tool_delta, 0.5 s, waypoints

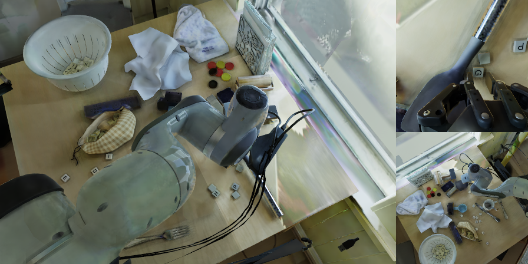R 114 879 357, -1 100 1, -58 0 -81, 29. Camera 897, 1 89 45, 100 -1 0

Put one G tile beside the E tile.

R503497505500502500499
